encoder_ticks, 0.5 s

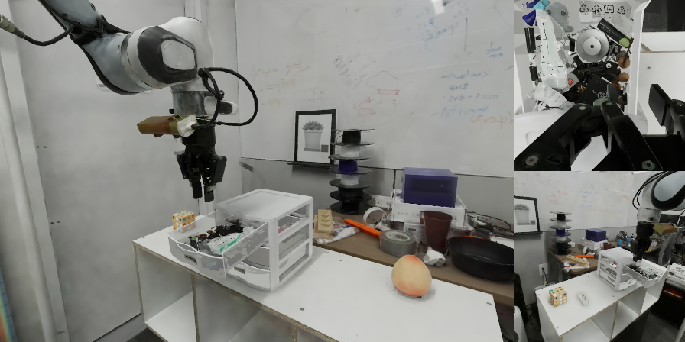R joints 6 10 -1 -123 0 135 3, 566 50 217, 2 2 -100, -2 100 2, 36. Camera 222 -392 366, 76 63 -18, 63 -78 -3
2112,2164,2038,646,2053,3587,2081,36

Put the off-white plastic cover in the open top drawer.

2223,2353,2073,908,2021,3494,2282,36
